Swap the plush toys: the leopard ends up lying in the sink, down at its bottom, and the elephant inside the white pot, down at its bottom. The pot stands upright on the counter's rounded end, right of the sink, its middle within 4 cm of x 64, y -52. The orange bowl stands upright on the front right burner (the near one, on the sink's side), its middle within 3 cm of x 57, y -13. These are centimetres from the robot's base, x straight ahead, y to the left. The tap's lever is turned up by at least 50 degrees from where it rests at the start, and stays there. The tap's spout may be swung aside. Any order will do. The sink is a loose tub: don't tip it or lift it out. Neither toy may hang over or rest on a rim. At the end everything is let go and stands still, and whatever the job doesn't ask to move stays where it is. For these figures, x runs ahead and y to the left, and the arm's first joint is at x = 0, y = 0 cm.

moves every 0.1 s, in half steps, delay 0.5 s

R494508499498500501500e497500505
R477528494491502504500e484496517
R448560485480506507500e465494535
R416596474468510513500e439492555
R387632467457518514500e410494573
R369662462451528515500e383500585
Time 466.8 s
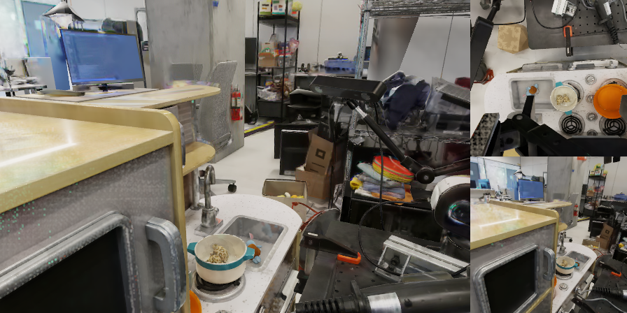C518 R523481376522597511452520414088e611414308

R360686464450538513500e357510589
R359706470453550509500e337524586
R368722483458560504500e323540577
R385734501467570500500e314558562
R407742529481576493500e309576543
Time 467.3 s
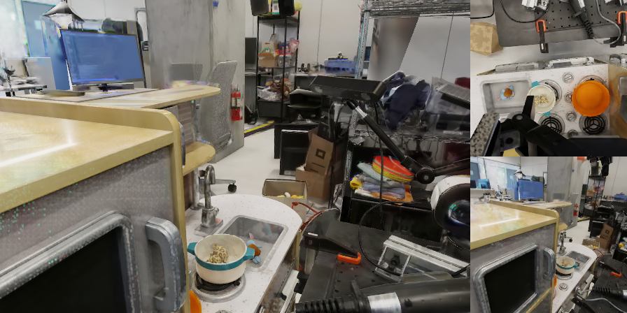C518 R510498371514599490447499416088e601415316

R434744560497582489500e310592520
R464736590512582484500e317606499
R494720618527580484500e332616482
R520692640537576482500e349622468
R539656653547568483500e369622456
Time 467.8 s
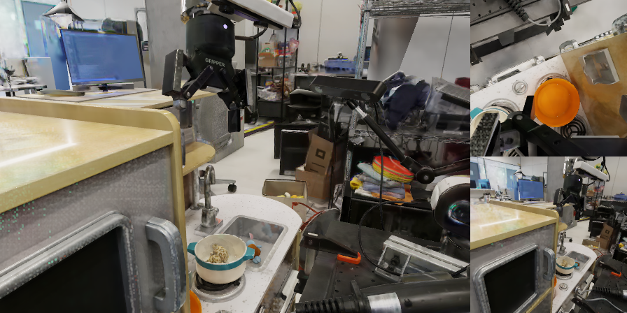C518 R489541367499592461420476445088e572421328

R549616658551560485500e389618449
R548578651552550488500e410608447
R542546635547542491500e430594450
R531522610541532493500e449576457
R516508578530522497500e467554467
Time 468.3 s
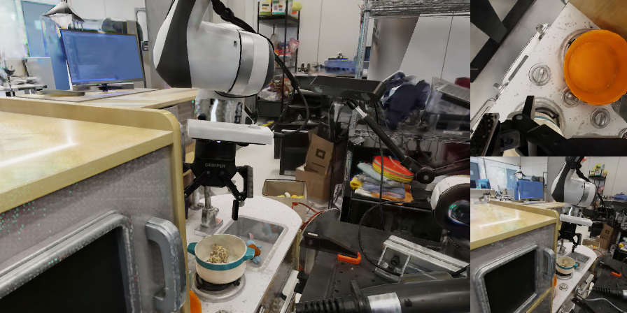C518 R489580384491596474402487484088e545438328

R503498546518514500500e480532479
R494494523510508502500
R491492512505506503500
R491490510503504505500
R492492508503504503500
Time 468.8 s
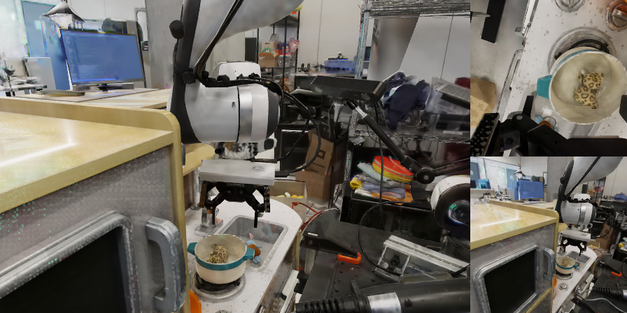C518 R501595410497600507401496511088e529455321

R492492506503504503500
R495494505
R496498501
hold
hold
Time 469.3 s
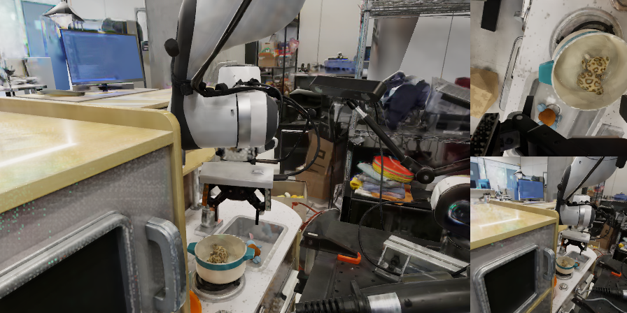C518 R501595412497599510401496512088e528458319

R504502501
R504502501
hold
hold
hold
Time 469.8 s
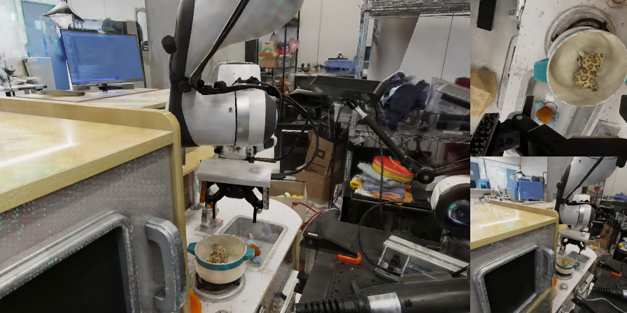C518 R499594413496599511401494514088e528458318

hold
R488514507500500500471
R476530515500500500471
R463548524500500500472
R454562528498500500487
R456572530
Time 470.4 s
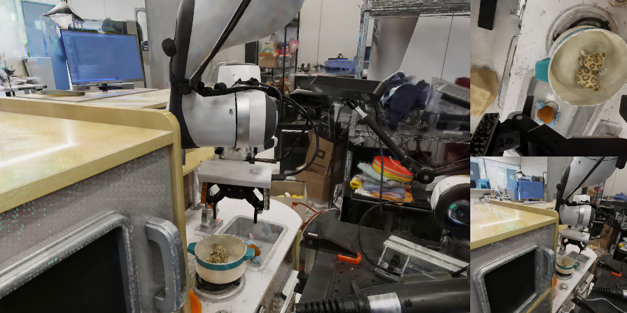C518 R500594413496599511401495514088e527459318

R458576531
R469574526
R477570519
R485564513
R488556507
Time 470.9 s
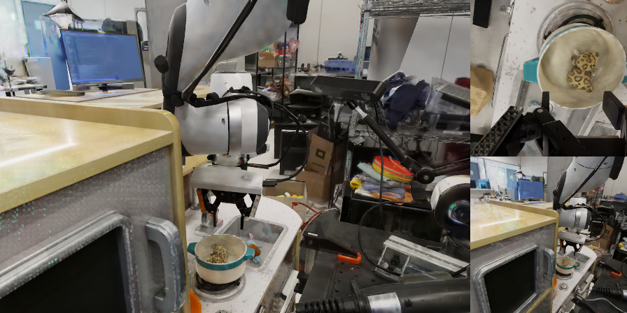C518 R495598415497599513401495514059e525464319

R488540505
R488532505
R488528505
R490526506
R490520506
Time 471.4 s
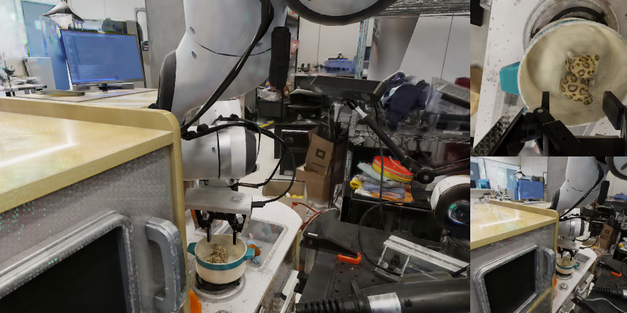C518 R492612418498599512401496514059e522475324

R492520506
R492522506
R493520504
R493520504
R493518504
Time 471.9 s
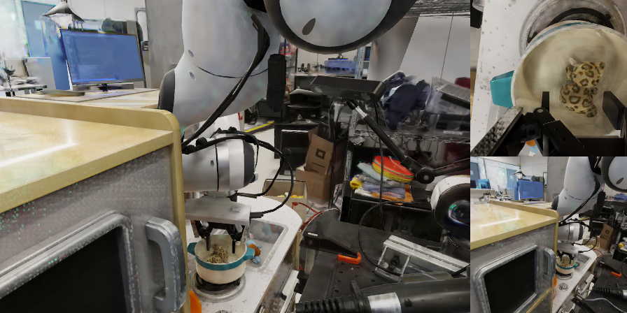C518 R491616419498599512401497514059e521480325

R493514504
R493510504
R493506504
R493504504
R493502502
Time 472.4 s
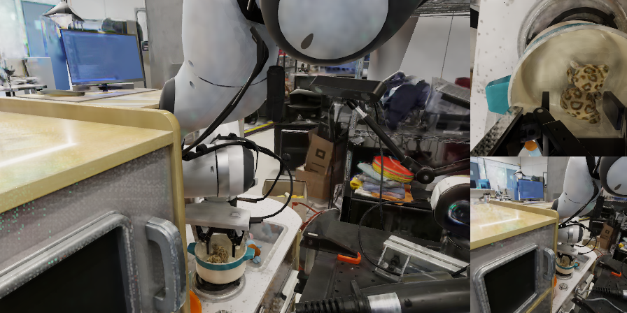C518 R491619419498599512401497514059e521482326

R496500501
hold
hold
R501498496
R501496496
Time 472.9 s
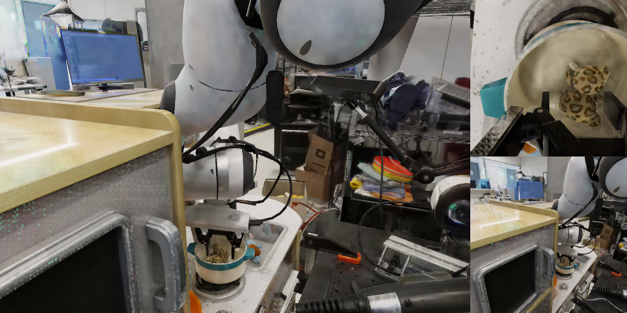C518 R491620419498599512401496514059e521483327

R501496496
R500496498
R502496499
R502496499
R502496499
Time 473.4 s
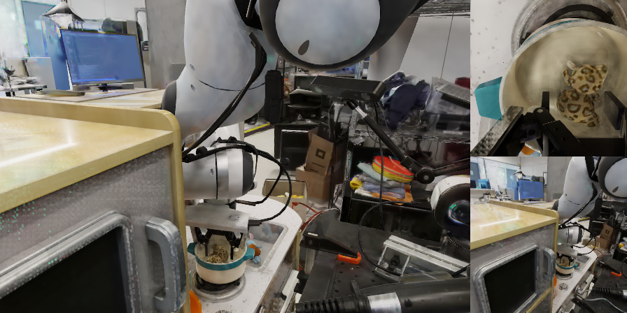C518 R490621420497599511401495514059e521483329

R502496499
R502496499
R502496499
R503498497
R505498497
R505498497
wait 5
R499502498500500500460
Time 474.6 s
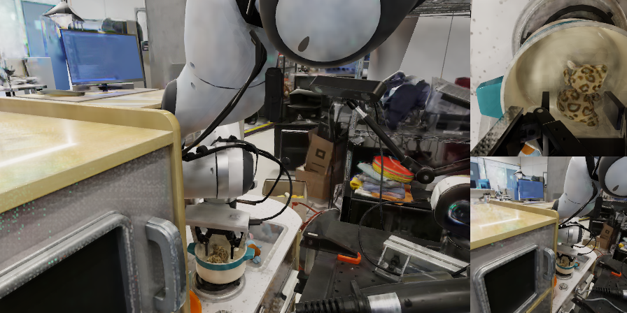C518 R491620420497599511401495514059e521482329

R498502500500500500460
R500502500500500500460
R500500502502500500460
R500500502502500500464
R500500502502500500465
R500500500500500500465
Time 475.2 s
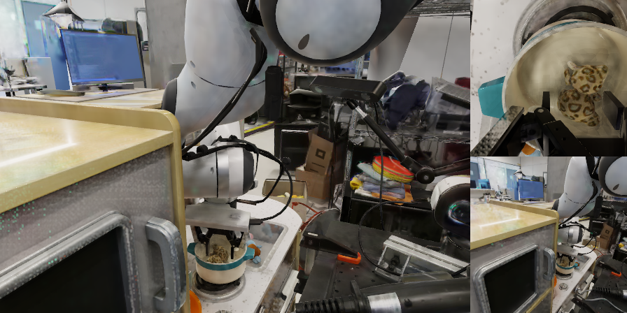C518 R491620419496599511401495514051e521482329

hold
hold
hold
hold
R501470494
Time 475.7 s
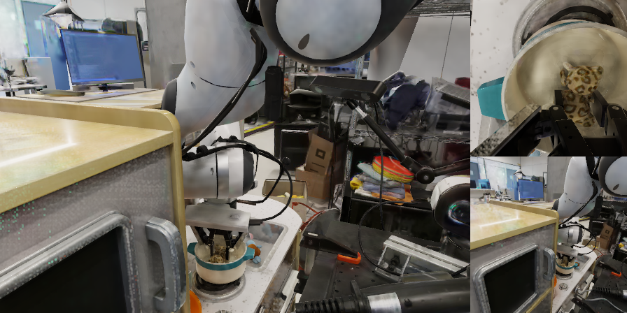C518 R491620419496599511401495514035e521481328

R505440489500500502490
R510396486499500504490
R513362480497500505490
R531376499492500508490
R547404518487500509490
R558438532486498509490
R561472554487498511490
R558494567487498511490
R546506567489500512490
R531524567488500514490
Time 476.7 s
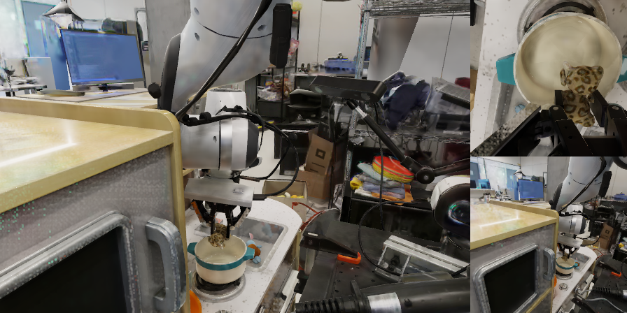C518 R492604420493599512401491514035e524470326

R516538570490500516490
R502540560492500515490
R494562558493500513490
R487582554493500511490
R483578543494498507490
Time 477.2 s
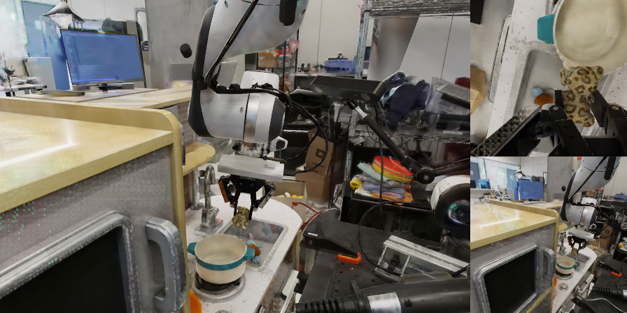C518 R506599430488599506402487514035e529463336

R478592540
R475598537497498503490
R471602536
R473606537497498505490
R475602535
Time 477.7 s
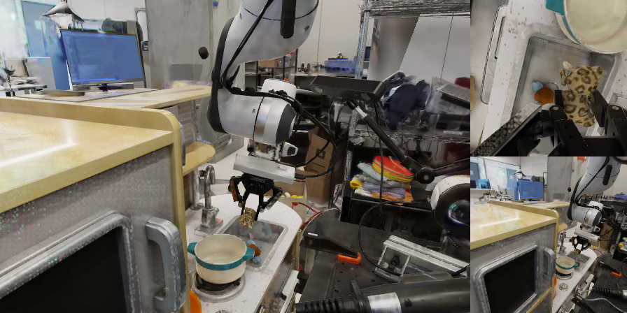C518 R509604438479598502403479515035e532466348

R478598532
R477592525
R476586521
R480566516
R480560514
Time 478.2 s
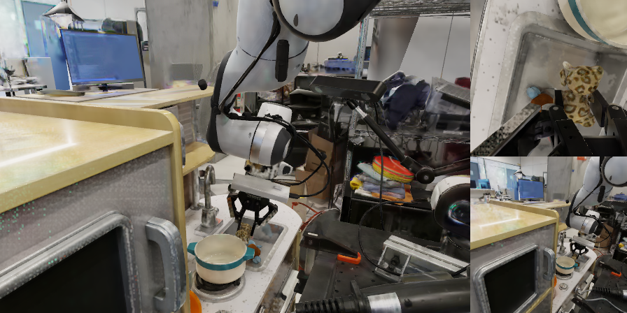C518 R506618442477597500404478514035e531479354

R482554514
R485548513
R487548513
R489546512500506502490
R489546512500506502490
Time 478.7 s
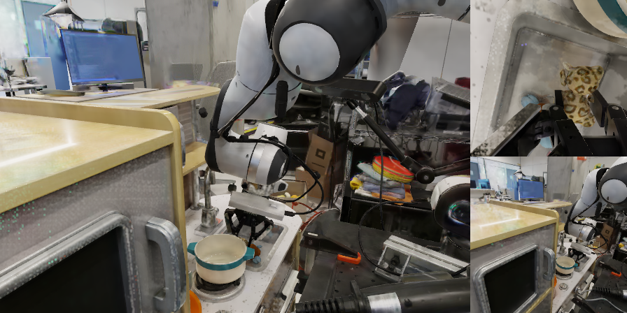C518 R504630444476597499404477513035e532490358

R491540510500506502490
R491540510500506500490
R491542510500506500490
R491538510500506500490
R493538511500506500490
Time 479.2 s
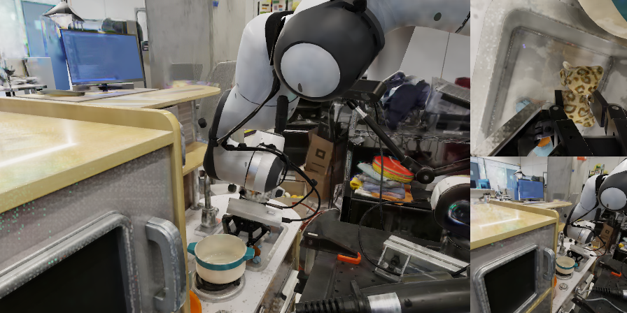C518 R502635444476597498404476512035e532494359

R494538509498506500490
R494534509498506500490
R494532509498506500490e511530513
R496528507498506500490e511526513
R499526506498506500490
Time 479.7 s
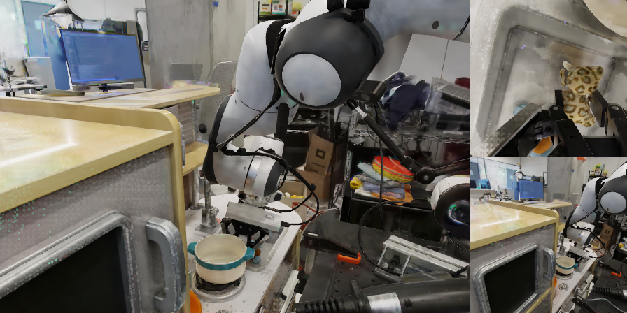C518 R501637444476597498404476512035e533497360

R501524506499506498523
R501522506499504498523
R501522504499502498523
R501518504500502498516
R501514502
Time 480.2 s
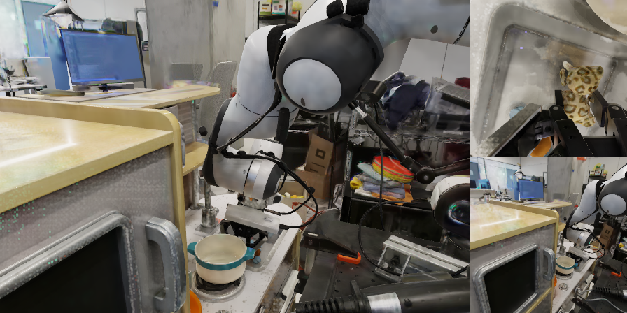C518 R501639445474597499404475513035e533499361

R500506502
hold
R498494500
R500494498
R502494499
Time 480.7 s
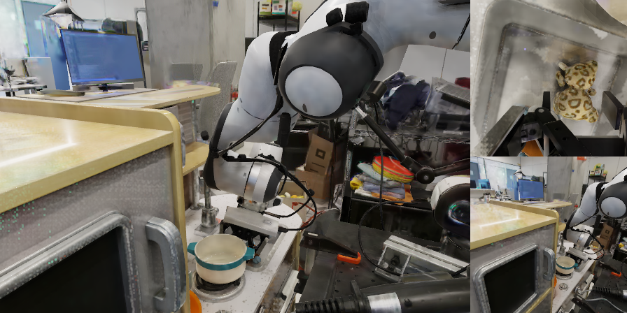C518 R501642445475597499404476514058e534501362

R502494499
R503494497
R503494497
R503496497
R503496497
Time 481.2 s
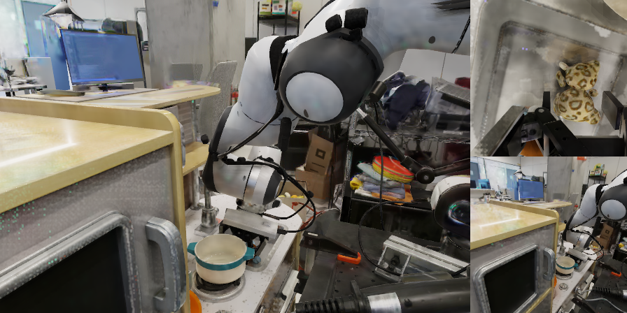C518 R501642446475597499404476515058e534502362

R503496497
R503496497
R503494497
R500496498
R500496498
hold
hold
R499502496
R499502496
R497502497
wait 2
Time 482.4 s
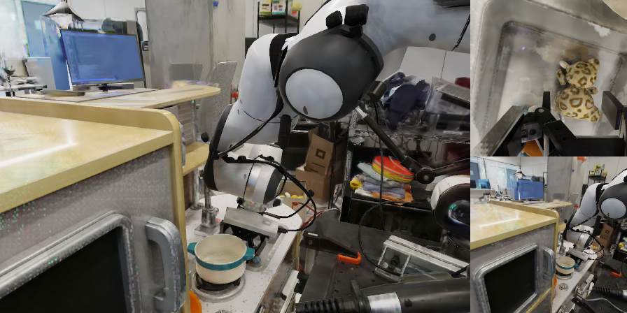C518 R501642446475597499404476515058e534501362

hold
hold
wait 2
R504472499
R508444500503498503500
R513402499508498508460
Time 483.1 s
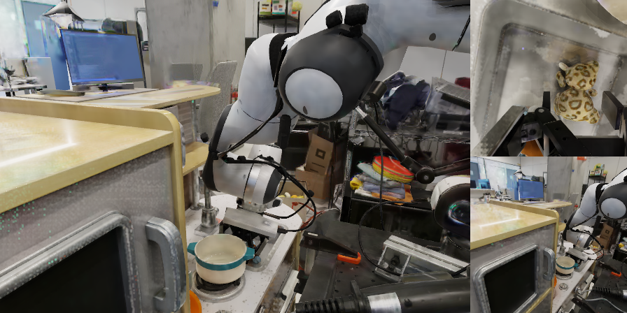C518 R501642445475597499404476515058e534500361

R515366497515498516460
R510354502523500524460
R507354504527498531460
R498384524531498534474
R493414548533498535485
R495452546523500524500
R494476567521500524500
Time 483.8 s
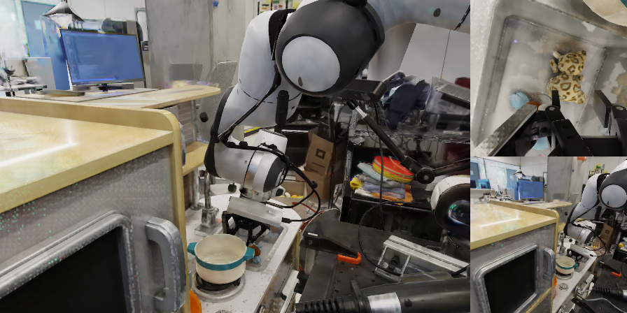C518 R501628448470595505405469510026e534489361

R486490583523502524500
R480494584523500524500
R473498596525500526500
R468504608526498529500
R469510602525498526500
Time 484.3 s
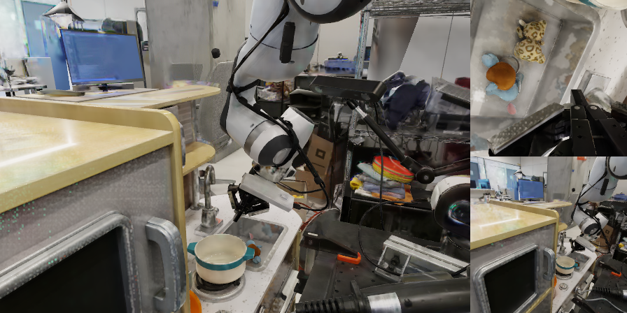C518 R500612453452586519413452499001e537475362

R468516606525498526500
R466516609526498527500
R465516605526498527500
R452528597522498522500
R442542589516500518500
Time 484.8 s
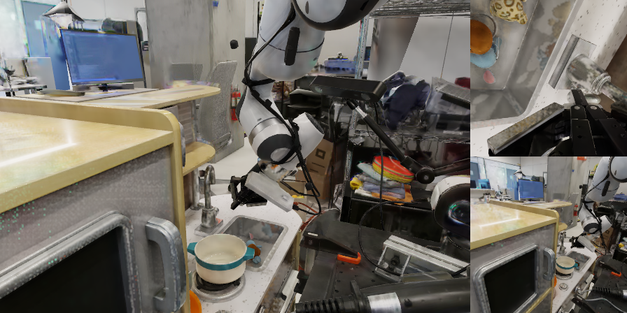C518 R497608466440574530421440490001e541478368

R434548579513500515500
R442544560509500513500
R448548547504502507500
R455544541502506507500
R457538535501506504500
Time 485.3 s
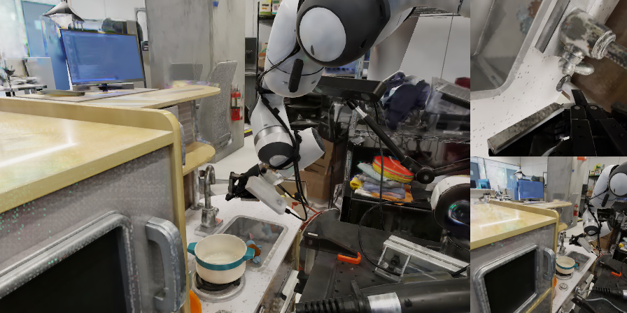C518 R492609481431561538429432480001e545490374

R460536529499506504500
R467534525499504504500
R473532520
R477530517
R480528516
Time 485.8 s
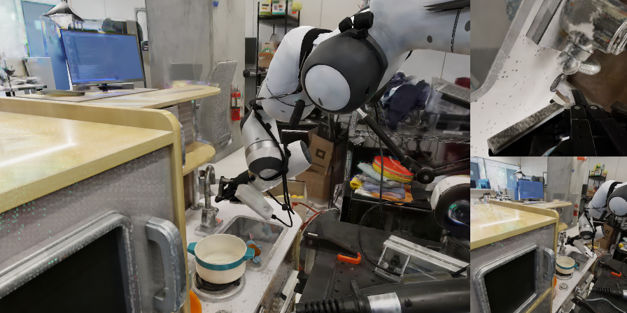C518 R484615487428557539432431475001e547504376

R480526514
R479526509
R482524506
R485522501
R490520500
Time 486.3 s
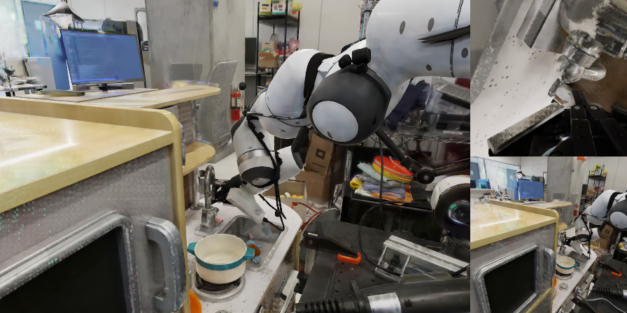C518 R479618490428556540432431476001e550514376

R492516498
R494514499
R495512497
R493510496
R488502497
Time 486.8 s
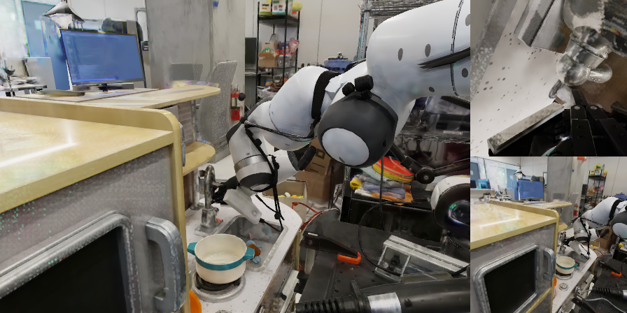C518 R477619492428556541432431476001e553522375

R485492501
R487488503
R491488504
R497492503
hold
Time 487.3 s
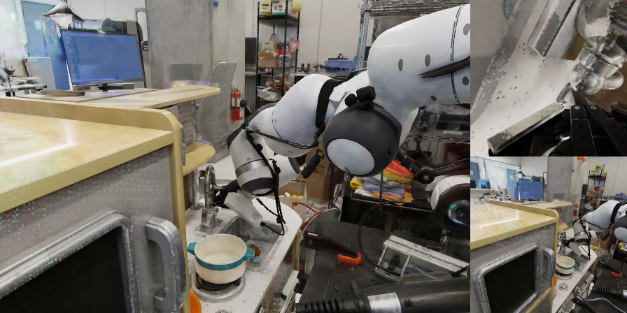C518 R478623491428557540432430478001e555525375

R504502499
R502502499
hold
hold
hold
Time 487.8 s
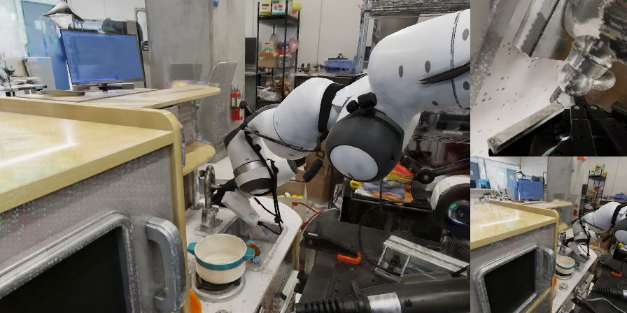C518 R476621492427556540433430477001e556527375

hold
hold
hold
hold
hold
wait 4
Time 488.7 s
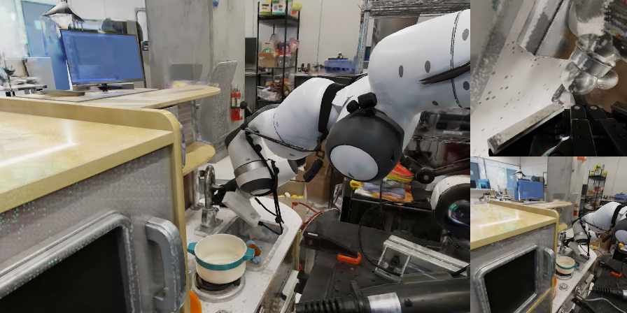C518 R477621492428556541433430477001e556527375

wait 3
R496498491500494500500
R490500481500488500500
R490502481500488500500
R490500481500486500500
R492500482500488500500
R491500479500486500500
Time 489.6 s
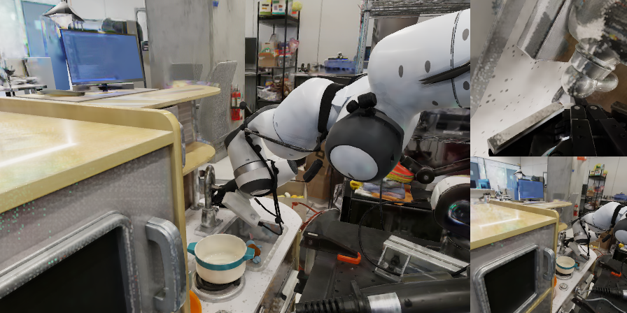C518 R476622491428556540433430477001e555526375

R489502477500488500500
R486506472500486500500
R483508467500486500500
R481510460498484500500
R479514460498486500500e497486503
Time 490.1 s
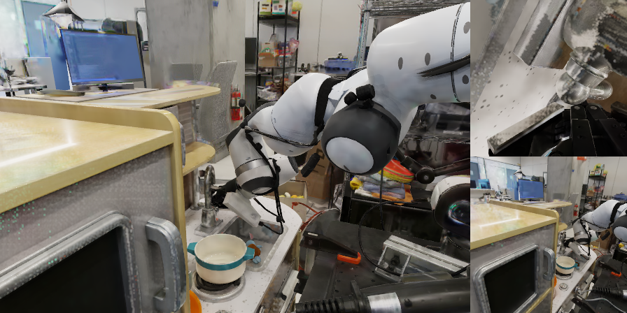C518 R475621489425556536434430473001e554524375

R478516462498486500500e499490504
R478518462498488501500
R476520463498490501500
R476522463498492500500
R476522463498492500500
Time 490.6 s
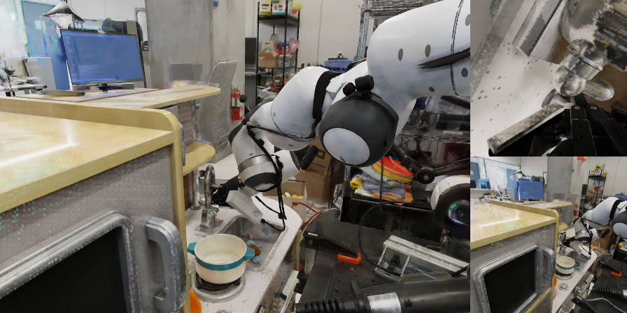C518 R475620489424556533435430470001e554521376

R476522463498492500500
R476522463498492500500
R476522463498492500500
R475520459498488500500
R473518457498484500500
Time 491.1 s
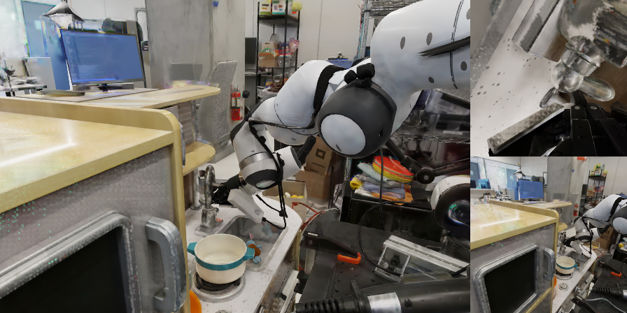C518 R476619489423556532436430468001e554519377

R473512457496480499500
R473508457496478501500
R474502455495476503500
R474498455495474503500
R476494453495472503500
R477492451496472501500
R479490452495476503500
R479488452497480503500e492460506
R481488450496482501500
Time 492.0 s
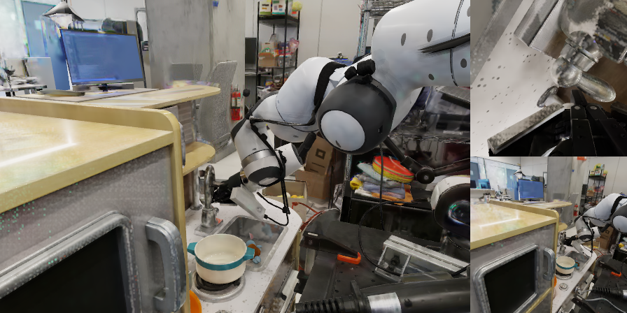C518 R476617489422556528437431464000e555517378

R483486451496486499500
R485486449494488499500
R487486450495488497500
R490488448495488497500
R490488448493488496500
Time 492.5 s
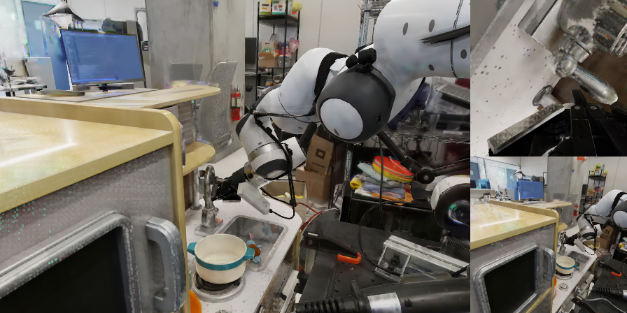C518 R479615488421558521439432460000e555513380

R492490463494498499500
R493490478494506501500
R495490497496516501500
R496490516497528503500
R516490512496540501500
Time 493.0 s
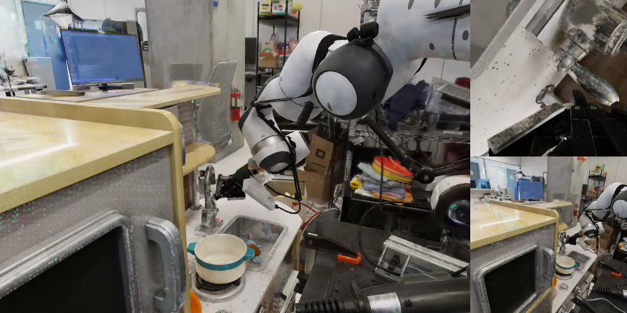C518 R483613486424561520437434460000e553506380

R539492507494550499500
R564492501495556495500
R579488498494560492500
R583490489490554483500
R583492481485548478500
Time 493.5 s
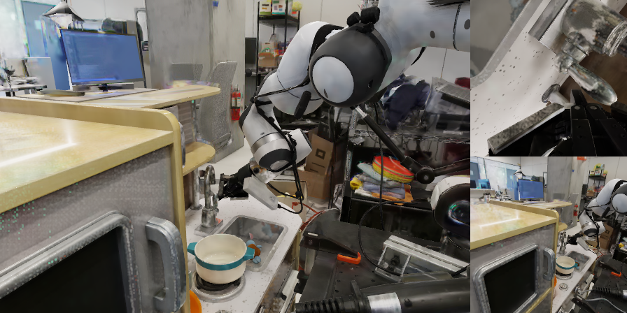C518 R484613486426562526433434467000e551500379

R573496472475538474500
R561500467468528470500
R554504466463520466500
R551504467463518464500
R553506467463516464540
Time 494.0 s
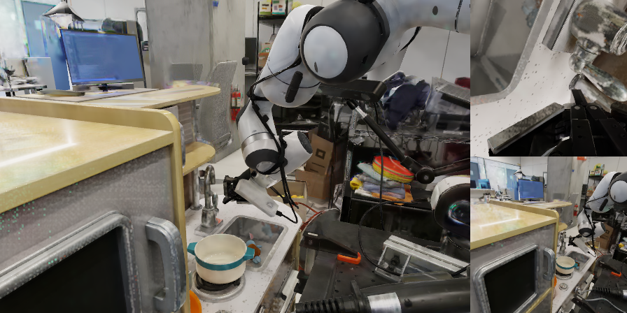C518 R493614483440568542423437491000e547494376

R554506466464516463540
R554506466464514463540
R553504469464514463540
R546506478467512465540
R540508489474510469540
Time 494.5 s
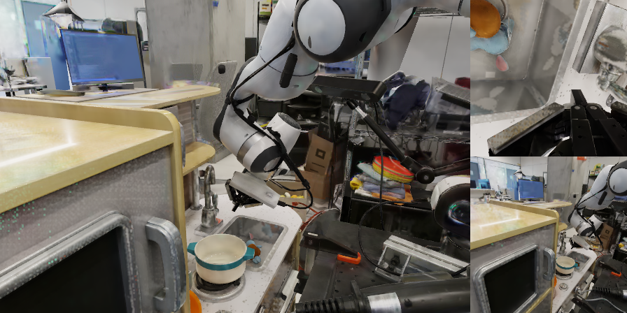C518 R500617472464589528410459515001e542487371

R531512499480508473538
R519512515490506481526
R511512521494506484514
R508512525495504485500
R507510522494504484500
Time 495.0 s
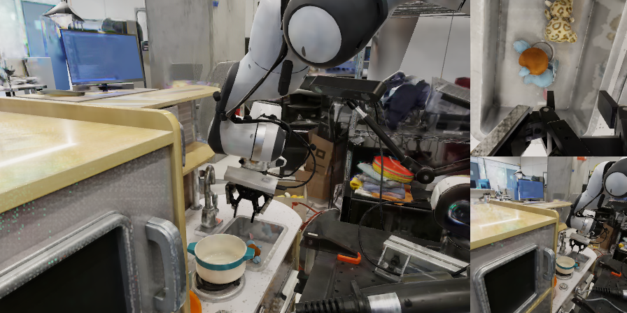C518 R507618461484599505405483526056e537486365

R507510522494504484500
R507510522494504484500
R507510522495504485500
R504510528499504487500
R502508533502502490500
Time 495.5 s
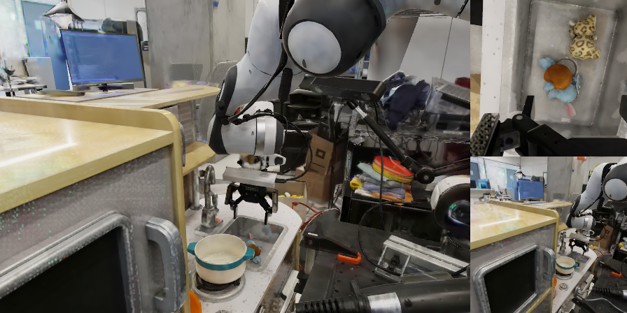C518 R511619455495600492404497529088e537488365

R499506537506502493500
R499506537505502495500
R499504537505502495500
R499504537505502495500
R496502534507502498500
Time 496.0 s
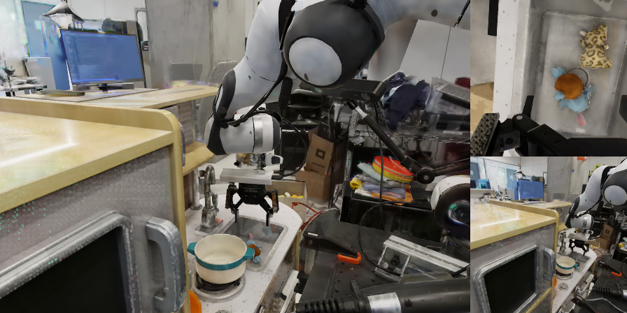C518 R512620453501599485405505530088e537491366

R487500528
R479496518
R479492509
R485492503
R494494501
